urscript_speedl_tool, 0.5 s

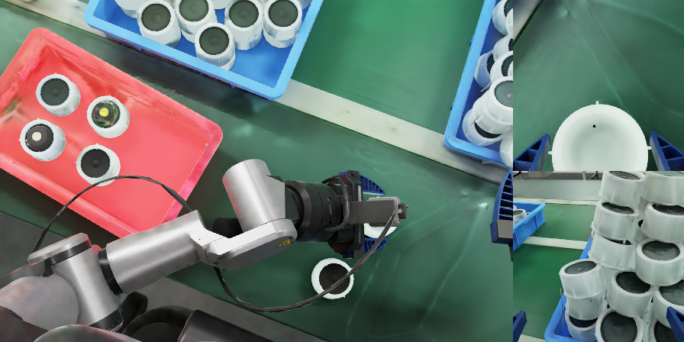R 390 810 114, 7 29 95, 99 5 -9, 102. L 201 1013 89, 72 70 2, 3 0 -100, 74. Camera 1047, 0 99 16, 100 0 0

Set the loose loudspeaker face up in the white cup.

speedl(in_tool([0.000, 0.000, 0.000, 0.00, 0.00, 0.00]), a=5) # right
rq_move(0) # right
speedl(in_tool([-0.004, 0.000, -0.027, 0.00, 0.00, 0.00]), a=5) # left
rq_move(70) # left
